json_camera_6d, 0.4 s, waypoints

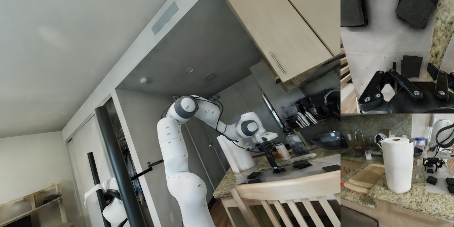R 593 312 773, 36 91 -20, 52 -2 85, 75. Camera 346, -38 -90 22
{"arm": {"position": [0.593, 0.312, 0.773], "rotation": [-0.772, 0.414, 0.483, 0.522, -0.022, 0.853], "gripper": 0.075}}

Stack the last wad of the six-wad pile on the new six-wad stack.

{"arm": {"position": [0.597, 0.309, 0.768], "rotation": [-0.765, 0.433, 0.477, 0.525, -0.008, 0.851], "gripper": 0.073}}
